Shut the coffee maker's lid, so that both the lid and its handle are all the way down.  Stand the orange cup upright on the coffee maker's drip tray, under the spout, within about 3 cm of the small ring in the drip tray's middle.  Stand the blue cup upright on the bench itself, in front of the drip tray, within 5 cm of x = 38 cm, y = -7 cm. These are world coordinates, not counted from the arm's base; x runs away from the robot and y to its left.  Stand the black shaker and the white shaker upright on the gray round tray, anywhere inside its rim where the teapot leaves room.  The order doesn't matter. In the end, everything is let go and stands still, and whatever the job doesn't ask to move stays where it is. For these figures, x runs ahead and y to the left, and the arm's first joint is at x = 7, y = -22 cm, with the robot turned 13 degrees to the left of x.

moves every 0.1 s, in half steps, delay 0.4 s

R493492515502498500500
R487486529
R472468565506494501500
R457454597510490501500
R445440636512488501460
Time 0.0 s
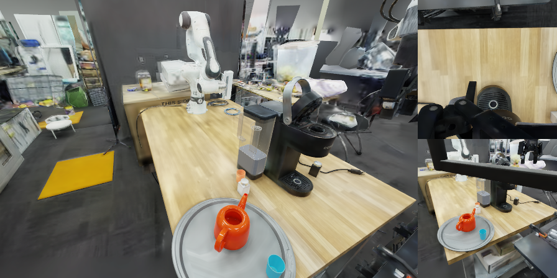C530 R614538338501599484407495462088e685450255

R435434659512486499460
R427434676512486499460
R422438685510484499460
R418444687508486499460
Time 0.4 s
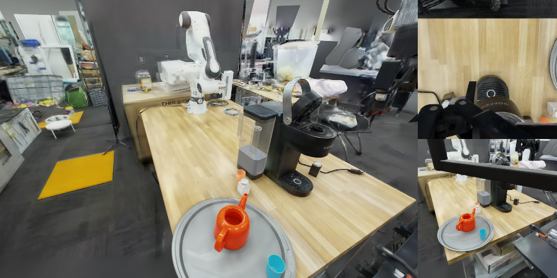C530 R610533344500599488408495461087e683449259

R416448689508486497460
R414456687506488497460
R412462686504490496466
R411482680499492494476
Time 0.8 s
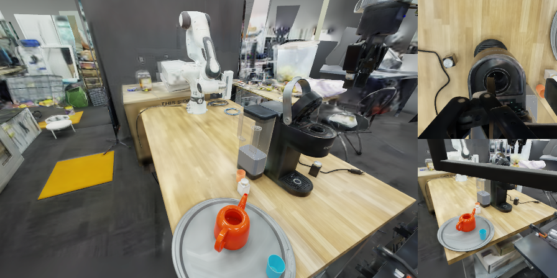C530 R600523365499600496411497455049e674447273

R411498678497494494487
R421528653497496494500
R432550627498496496500
R454556585498496496500
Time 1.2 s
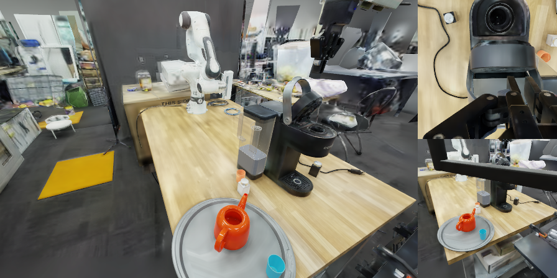C530 R588517390497600501413498451008e663450294

R475550549497496494500
R489524527
R495502515
R499488510
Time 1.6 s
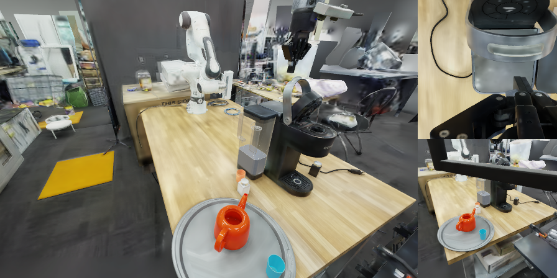C530 R577522410498600500413498450000e652460314

R503484508
R505488508
R507490505
R505494506
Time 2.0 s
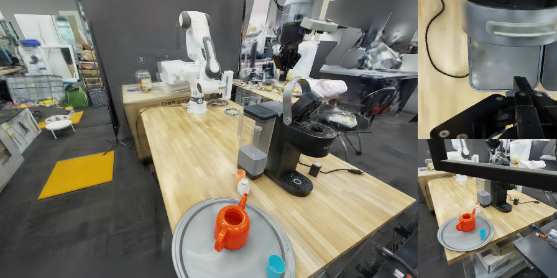C530 R575529414498600498413498450000e648465320

R503498506
R500502504
R500502504
hold
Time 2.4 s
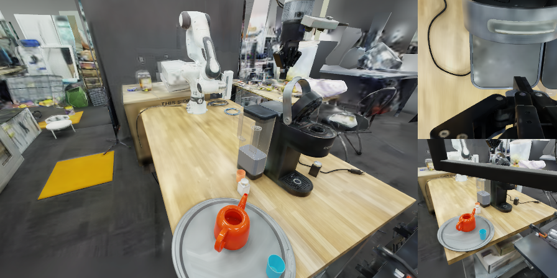C530 R575527414499600499414499450000e648465320

hold
hold
hold
hold
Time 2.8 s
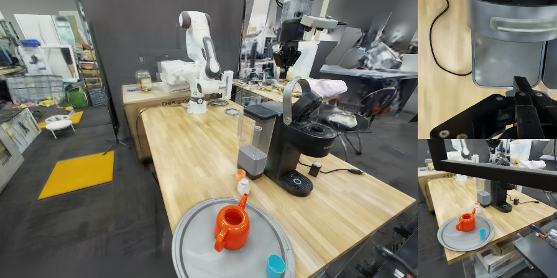C530 R575527415500600499414500449000e647466320

hold
R507508485
R513516473
R527520449
R539518430
R550500413
R558484400505502506500
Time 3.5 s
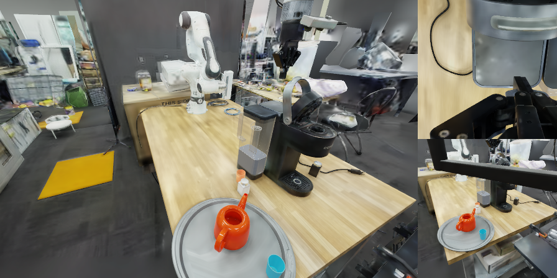C530 R575528415501600499414500449000e648465319

R567480387505502506500
R574486374503502508500
R581504359499504506500
R586520353499504506500
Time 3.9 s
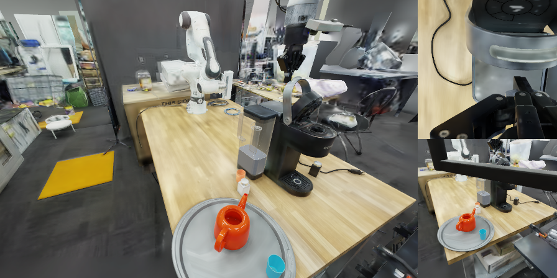C530 R580529407503600498415502448000e652460313

R584542355499504506500
R583556359499502506500
R574570372499502506500
R567578385499502508500
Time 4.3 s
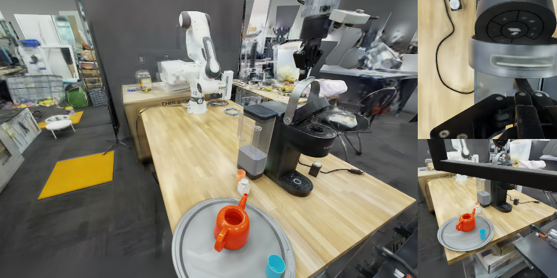C530 R586526396503600500415502448000e658453301

R555582402501504508500
R546584415501504508500
R537578430501504506500
R530574441501502506500
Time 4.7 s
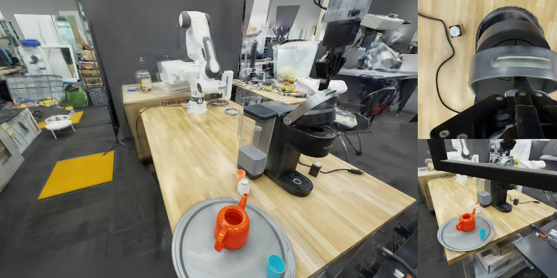C530 R596531380503600500415502448000e667448287

R522566454501504506500
R516560460501504508500
R509554469503504508500
R505550473503504508500
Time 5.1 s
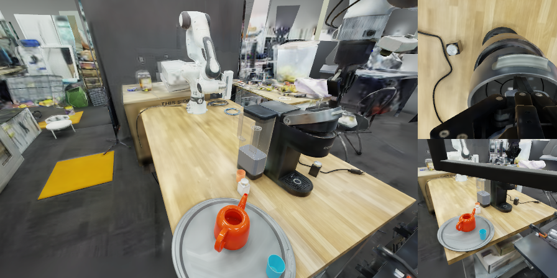C530 R602542371503600499415502448000e671447279

R504544476503504508500
R502542478503504508500
R500532482503504508500
R498522484501504508500
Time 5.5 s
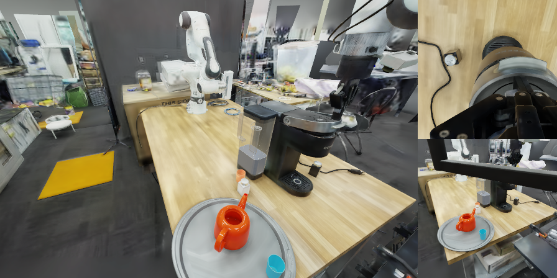C530 R604550368503600499415502448000e672447278

R500500500500500500500
R500500500
hold
hold
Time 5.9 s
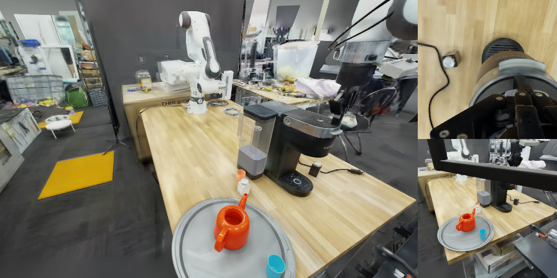C530 R604553367503600499415502447000e672447278

R504506496
R506508495
R506508495
R504506498
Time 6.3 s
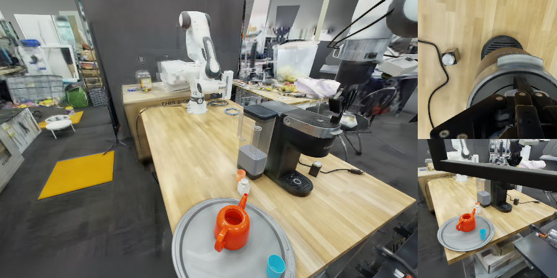C530 R604552368502600500415502447000e672447278

R504504498
R504502498
R504502498
hold
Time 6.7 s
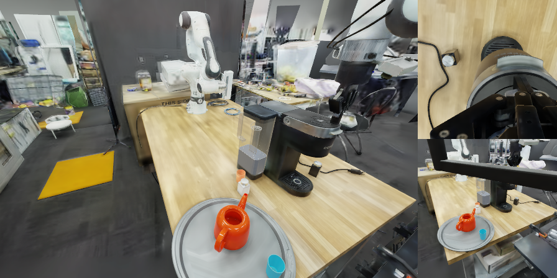C530 R604552367503600499415502447000e671447278

R505500491500504504500
R504500483501506506500
R506502481501506508500
R504506481503506508500
R502510484503506508500
R499516486501506508500
